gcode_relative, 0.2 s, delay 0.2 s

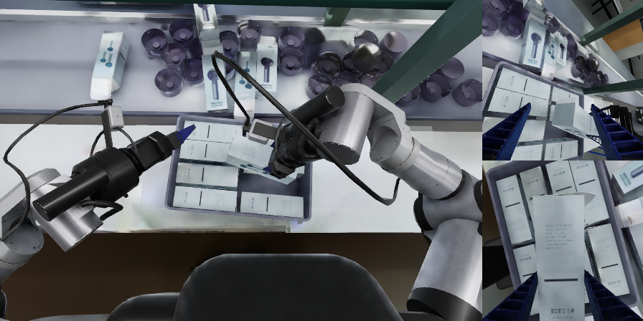R 350 -80 207, 5 39 -92, 95 -31 -8, 61. L 386 131 289, 69 -52 -51, 0 -70 71, 85. Camera 167 11 884, 25 -3 -97, 0 -100 3

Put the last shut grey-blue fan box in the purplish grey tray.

T1 G91 G1 X-10.9 Y-9.1 Z-7.9 A-2.0 B-0.4 C3.1 S57.7
T2 G91 G1 X5.8 Y13.6 Z3.9 A3.7 B-1.0 C-1.2 S85.4
